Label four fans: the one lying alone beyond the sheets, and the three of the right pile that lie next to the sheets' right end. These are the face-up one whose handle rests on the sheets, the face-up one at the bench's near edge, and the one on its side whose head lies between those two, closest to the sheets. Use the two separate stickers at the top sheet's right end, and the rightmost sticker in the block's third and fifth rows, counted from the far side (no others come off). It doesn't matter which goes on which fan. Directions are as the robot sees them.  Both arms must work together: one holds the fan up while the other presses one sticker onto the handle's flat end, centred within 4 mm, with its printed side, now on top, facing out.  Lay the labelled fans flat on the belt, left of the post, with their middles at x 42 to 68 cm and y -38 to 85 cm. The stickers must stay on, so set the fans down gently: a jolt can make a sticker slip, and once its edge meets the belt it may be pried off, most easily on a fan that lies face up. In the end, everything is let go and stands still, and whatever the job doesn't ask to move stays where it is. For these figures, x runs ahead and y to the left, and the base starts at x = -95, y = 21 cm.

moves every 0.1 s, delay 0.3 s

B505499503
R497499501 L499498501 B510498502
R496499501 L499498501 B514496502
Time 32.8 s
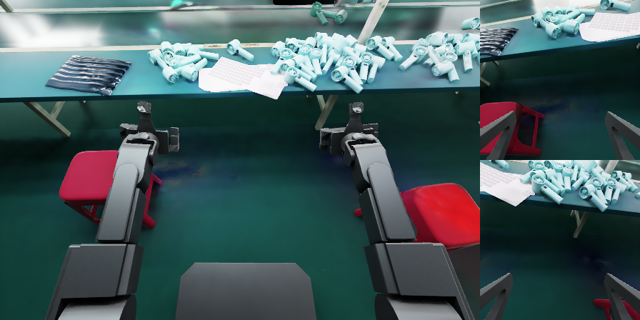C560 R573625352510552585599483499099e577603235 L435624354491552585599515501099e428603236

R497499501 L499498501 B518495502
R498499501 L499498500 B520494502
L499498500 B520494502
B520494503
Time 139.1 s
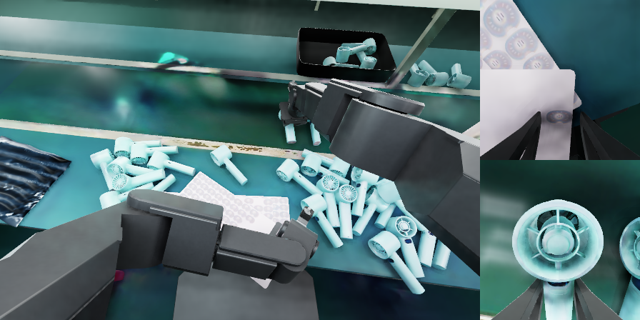C560 R546654375497598521600502506031e555559305 L529659269500600500581500441043e461592279

R510500502
R513500503
R513500503e491496502
R514500503e491496502
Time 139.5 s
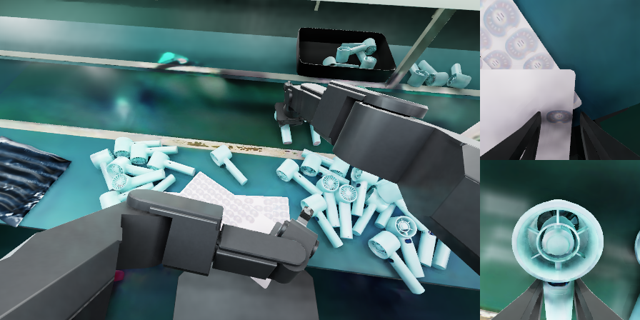C560 R542654375495598521600503507031e556560304 L529659269500600500581500441043e461592279

R521500504501496491490
R517500504501500496490
R515500504501503497490e501502499
R512500504501503498490
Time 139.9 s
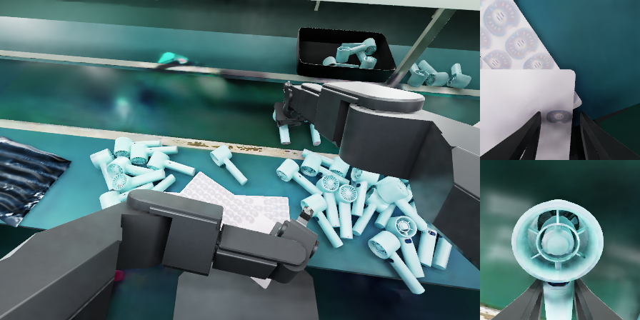C560 R541654374492598521599506508031e555559305 L529659269500600499581500441043e461592279

R506500502500503501490
R505500502
R503500502
R503500502
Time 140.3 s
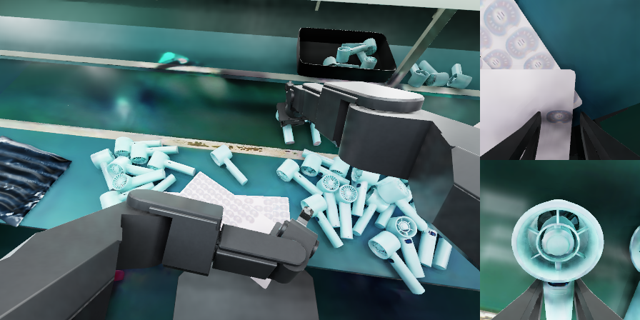C560 R544654375495598521600503507031e554559305 L529659269500600499581500441043e461592279

R504500502
R505500502
R503500502
R503500502501500499537 L500503500
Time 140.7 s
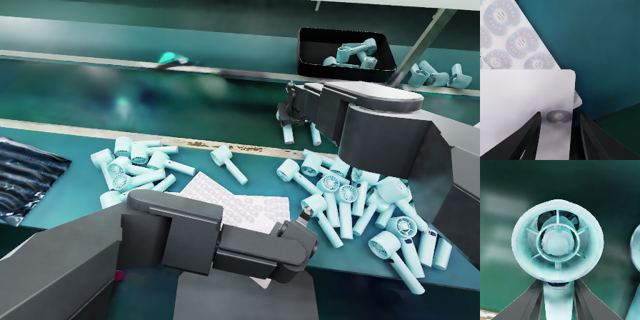C560 R544654375494598521600504507030e554559305 L529659269500600499581500441043e461592279

R503500502501500499537 L500504500
R501500502501499499532 L495503503
R497498503501499501512 L492502506501500501500
R496493502 L492502506501499501495
R497489500 L494503504501499501495
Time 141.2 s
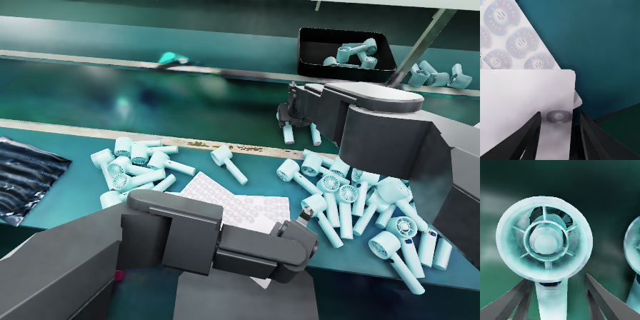C560 R546655374497598520600502505060e555559305 L529659269500600499581500441043e461592279

R498486497 L496503503500500501494
R496483497 L497503503500500501494
R490483490501497502500 L497503503501500501494
R489485482501497501500 L498503502501500500494
